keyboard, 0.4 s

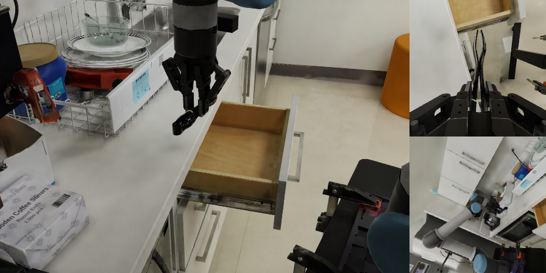R -17 368 692, 0 100 0, 88 0 -48, 20. Camera 556, 0 54 84, 100 0 0

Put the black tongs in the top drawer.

> d3 r3 q1 x20
